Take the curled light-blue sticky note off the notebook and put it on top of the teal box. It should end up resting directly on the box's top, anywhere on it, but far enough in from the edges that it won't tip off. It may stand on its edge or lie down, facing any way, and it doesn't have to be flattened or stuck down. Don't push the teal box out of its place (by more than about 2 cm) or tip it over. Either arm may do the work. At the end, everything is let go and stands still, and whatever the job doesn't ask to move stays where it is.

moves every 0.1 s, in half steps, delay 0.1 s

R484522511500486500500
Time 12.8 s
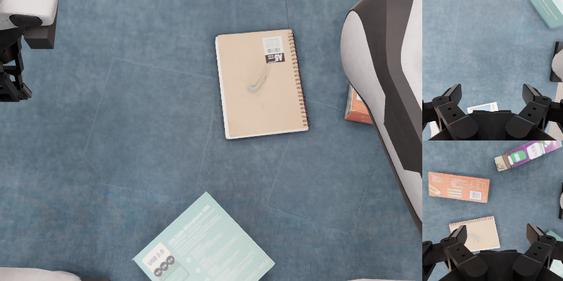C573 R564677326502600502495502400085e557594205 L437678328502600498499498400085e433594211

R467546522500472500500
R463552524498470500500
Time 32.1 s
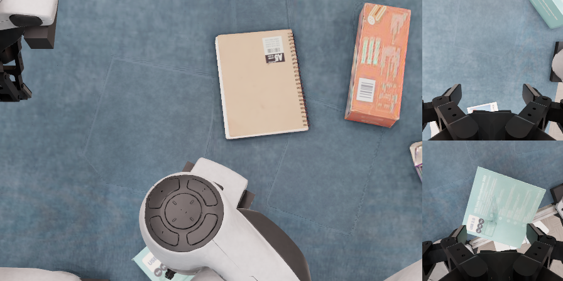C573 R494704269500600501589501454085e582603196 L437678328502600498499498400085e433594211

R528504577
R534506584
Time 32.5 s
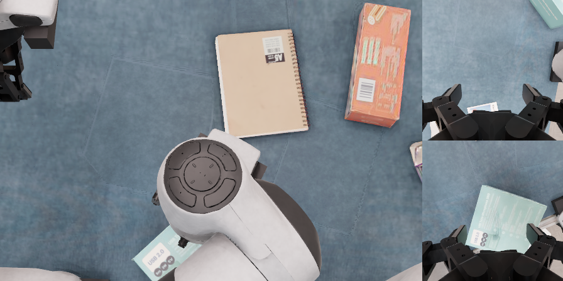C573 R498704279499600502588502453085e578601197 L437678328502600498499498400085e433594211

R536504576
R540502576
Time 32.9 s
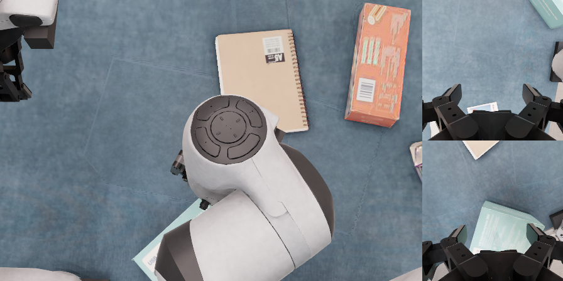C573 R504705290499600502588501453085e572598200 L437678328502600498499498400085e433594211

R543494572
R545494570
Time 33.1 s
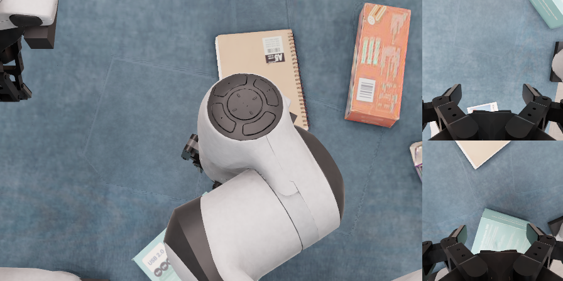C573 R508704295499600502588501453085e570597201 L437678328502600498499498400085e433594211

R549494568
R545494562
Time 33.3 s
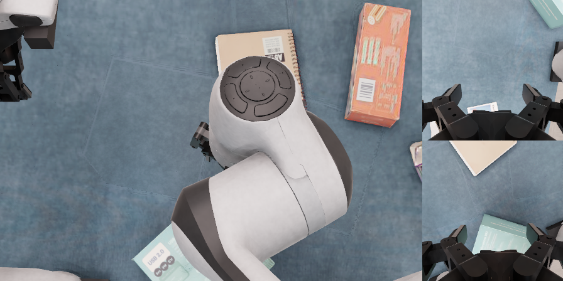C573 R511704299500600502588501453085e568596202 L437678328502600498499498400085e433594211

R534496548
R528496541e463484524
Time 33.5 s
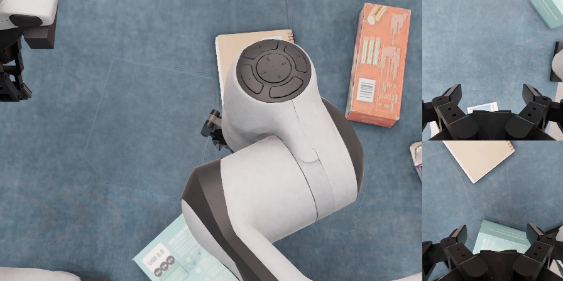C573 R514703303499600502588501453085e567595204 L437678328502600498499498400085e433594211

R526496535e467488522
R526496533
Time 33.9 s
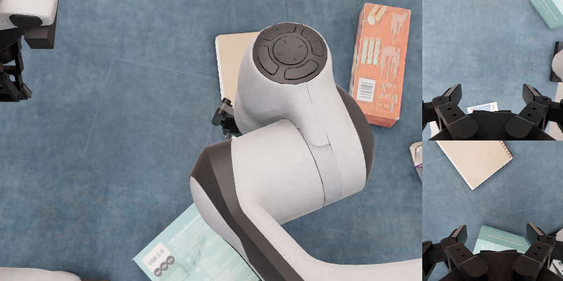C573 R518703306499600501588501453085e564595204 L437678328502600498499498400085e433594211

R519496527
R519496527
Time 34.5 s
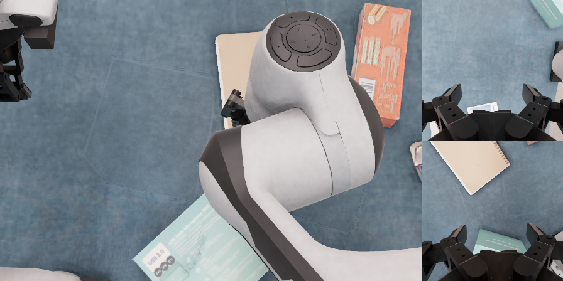C573 R521702309499600501588501453085e563594205 L437678328502600498499498400085e433594211

R507500516
R507500516
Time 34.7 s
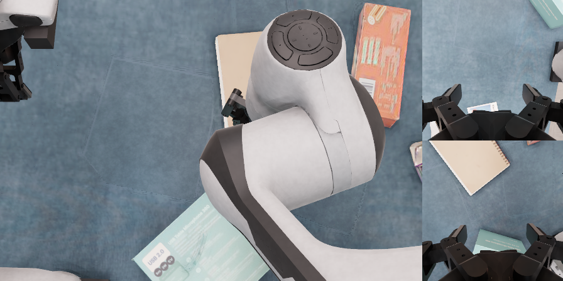C573 R521702309499600501588501453085e563594205 L437678328502600498499498400085e433594211

R507498516
R507500514
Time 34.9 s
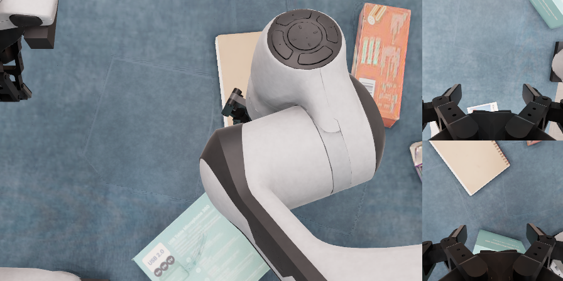C573 R521702309500600501588501453085e563594206 L437678328502600498499498400085e433594211

R502500510
hold
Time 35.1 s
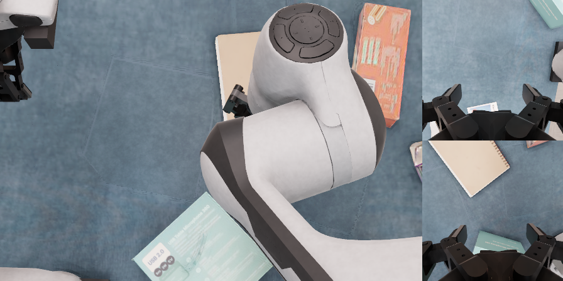C573 R522702311500600501589501454085e562593207 L437678328502600498499498400085e433594211

hold
R500500496
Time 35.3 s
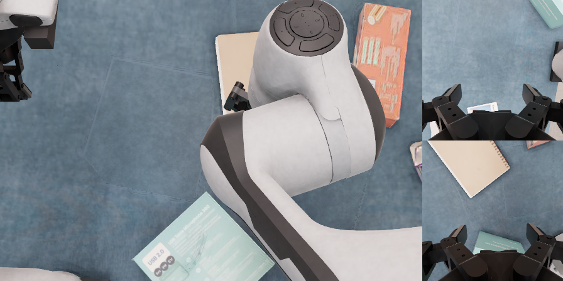C573 R522702311500600500589500454085e561593208 L437678328502600498499498400085e433594211

R500498494
R500498494
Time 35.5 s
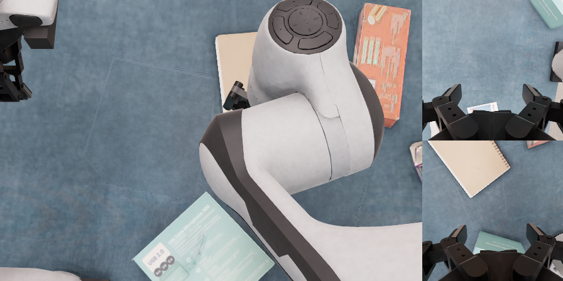C573 R522703312500600500589500454085e561592209 L437678328502600498499498400085e433594211

R500498494
R500498494
R502498496
R502498496
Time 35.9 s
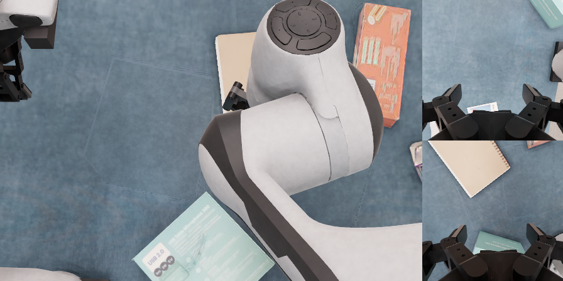C573 R522703311500600500589500454085e561592209 L437678328502600498499498400085e433594211

R502498496
R502498496
R502498496
R502496496
R502498496
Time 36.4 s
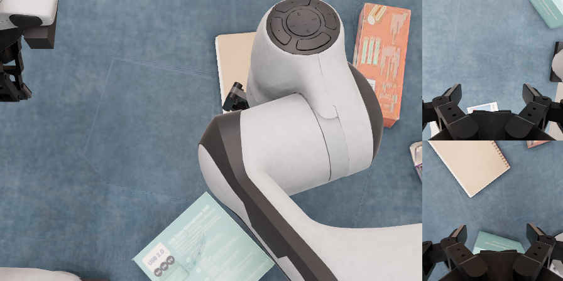C573 R522703311500600500589499454085e561592209 L437678328502600498499498400085e433594211

hold
hold
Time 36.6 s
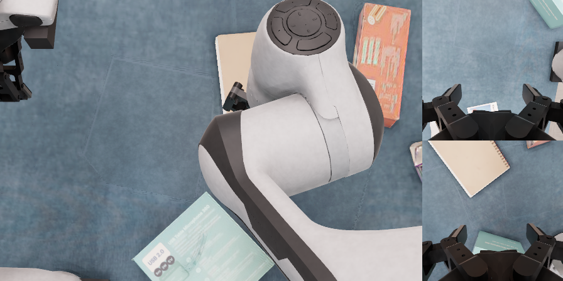C573 R522702311500600500589500454085e561593208 L437678328502600498499498400085e433594211

hold
hold
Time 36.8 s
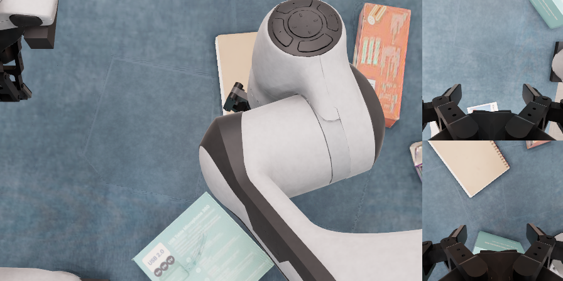C573 R522702311500600500589500454085e561593208 L437678328502600498499498400085e433594211

hold
hold
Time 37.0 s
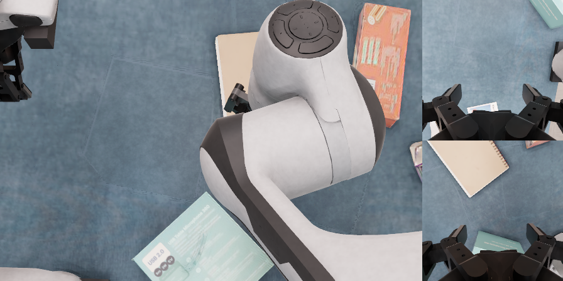C573 R522702311500600500589500454085e561593207 L437678328502600498499498400085e433594211

hold
hold
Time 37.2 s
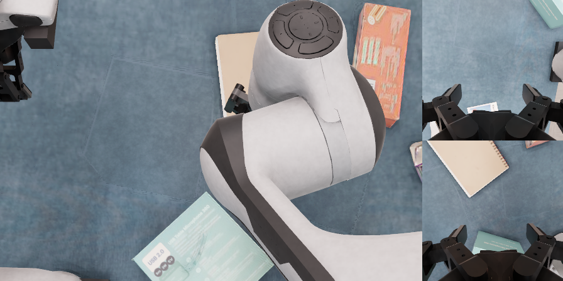C573 R522702311501600500589500454085e561593207 L437678328502600498499498400085e433594211

hold
hold
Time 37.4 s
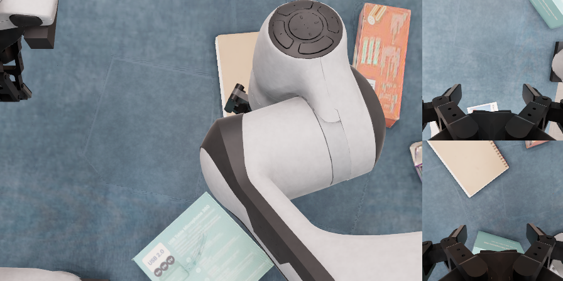C573 R522702311501600500589500454085e561593207 L437678328502600498499498400085e433594211

hold
hold
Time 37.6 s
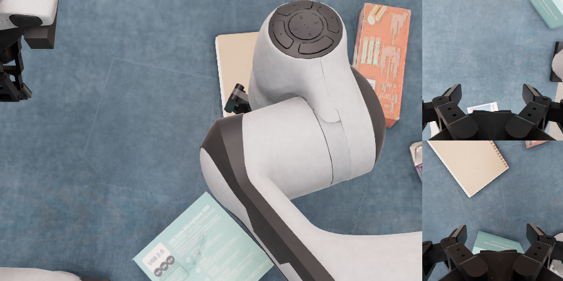C573 R522702311501600500589500454085e561593207 L437678328502600498499498400085e433594211

hold
hold
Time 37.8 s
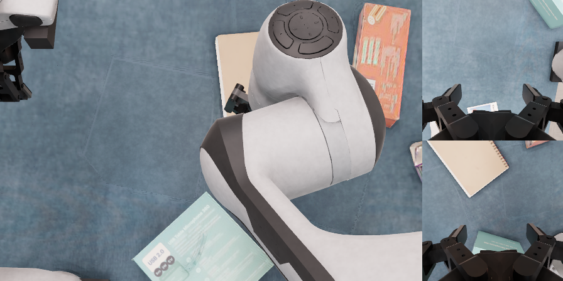C573 R522702311501600500589500454085e561593207 L437678328502600498499498400085e433594211

hold
hold
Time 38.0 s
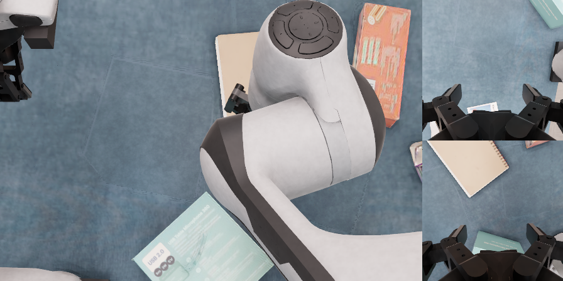C573 R522702311501600500589500454085e561593207 L437678328502600498499498400085e433594211

hold
hold
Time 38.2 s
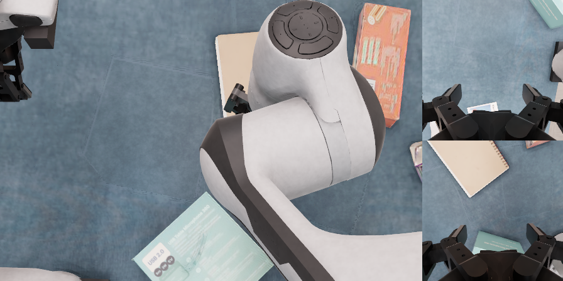C573 R522702311500600500589500454085e561593207 L437678328502600498499498400085e433594211

done
